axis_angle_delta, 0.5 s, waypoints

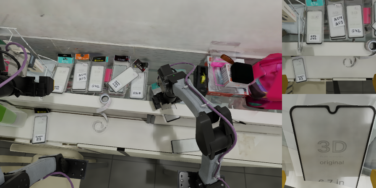R 346 -137 29, -3 -1 -100, 42 -91 -1, 93. L 277 359 308, 49 2 -87, 1 -100 -1, 93. Camera 54 -26 879, 36 2 -93, 10 -99 1

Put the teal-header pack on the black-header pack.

right position: 0.3 -0.2 -0.9; rotation: 0.20 -0.79 -0.58 1.1; gripper: 9.3
left position: 0.0 0.0 0.0
